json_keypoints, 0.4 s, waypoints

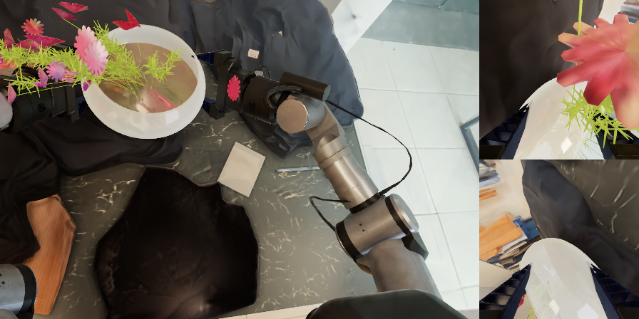R 660 23 136, 64 60 -49, -59 -4 -81, 90. L 647 251 137, 69 -53 -49, 59 2 81, 88. Camera 161 196 851, 35 -31 -88, -12 -95 29
{"right": {"points": [584.1, -48.5, 194.9, 692.7, 25.0, 180.2, 628.0, 21.1, 91.7]}, "left": {"points": [563.7, 314.3, 195.8, 678.5, 251.9, 180.4, 614.7, 249.4, 93.3]}}

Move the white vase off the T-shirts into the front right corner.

{"right": {"points": [584.0, -39.3, 207.3, 690.9, 35.5, 194.8, 630.1, 34.0, 108.9]}, "left": {"points": [566.6, 305.2, 206.8, 680.4, 241.6, 194.3, 620.2, 236.6, 109.0]}}
